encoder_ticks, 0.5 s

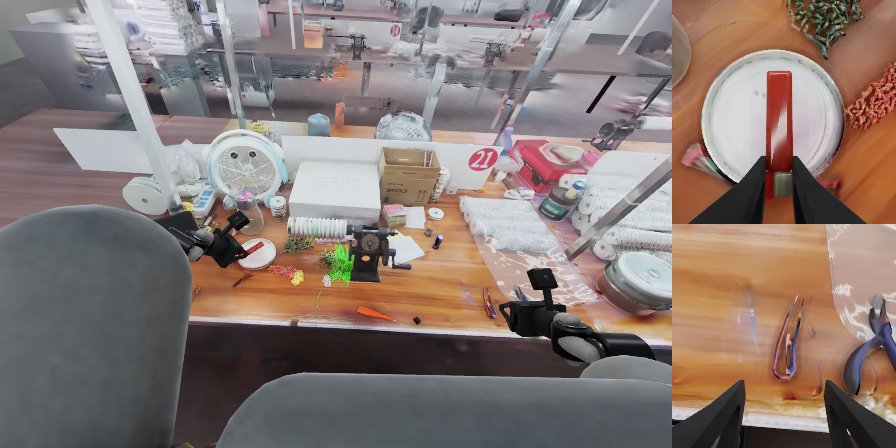R joints 45 46 36 -131 39 43 -11, 389 -390 94, 68 2 -73, 5 -100 1, 50. L joints -13 39 -14 -72 5 16 -47, 566 314 51, 43 -42 -80, -71 -71 0, 16. Torso joints 700. Base. Camera 69 61 689, 70 -2 -71, 1 -100 4
2555,2569,2453,559,2491,2534,1927,50,1896,2493,1885,1229,2103,2232,1514,16,700,0,0,2048

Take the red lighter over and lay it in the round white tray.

2555,2569,2453,559,2491,2534,1927,50,1856,2377,1922,1404,2006,2145,1498,1,700,0,0,2048
